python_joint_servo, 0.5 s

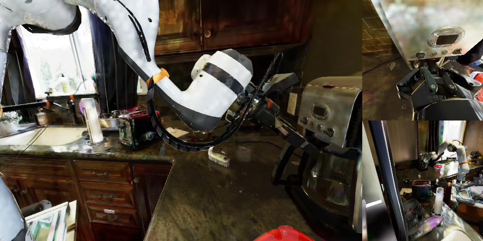R joints 16 18 -40 -115 -74 167 -80, 671 -279 552, 50 -61 -61, -78 -63 0, 25. Camera 229 -405 733, 50 82 -27, 84 -53 -6
arm.servo_j([0.280, 0.318, -0.707, -2.004, -1.291, 2.908, -1.392])
arm.gripper.move(0.025)

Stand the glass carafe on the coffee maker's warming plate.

arm.servo_j([0.272, 0.312, -0.696, -2.010, -1.267, 2.905, -1.415])
arm.gripper.move(0.048)
